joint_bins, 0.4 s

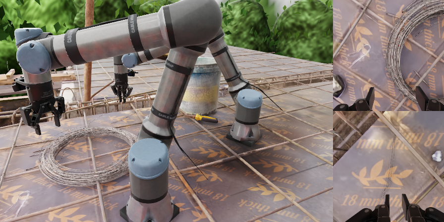R joints -55 -122 -80 -67 90 105, 642 -59 129, 1 1 -100, -94 -34 -1, 24. L joints -50 -73 -119 -78 90 29, 360 472 236, 0 0 -100, 19 -98 0, 70. Camera -420 734 600, 62 -69 -38, -74 -67 0

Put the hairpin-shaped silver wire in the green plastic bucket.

127 125 127 132 128 132 68 128 128 128 128 128 128 203
